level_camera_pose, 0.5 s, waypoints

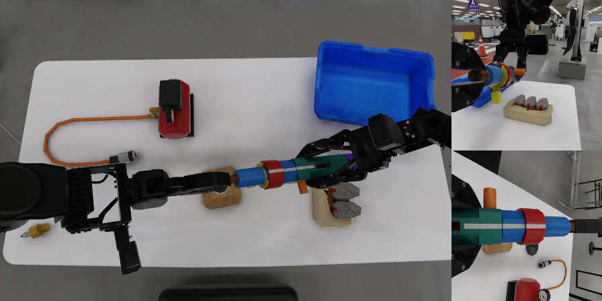R 162 647 137, -78 61 -16, -20 0 98, 46. L -12 578 101, 92 35 18, -34 94 -7, 16. Camera 849, -1 96 27, 100 1 0
R540662284422561484480500598046 L497645275592535518466594493016

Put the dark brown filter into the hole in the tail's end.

R540662284422561484480500598035 L499645276592535518466594493000
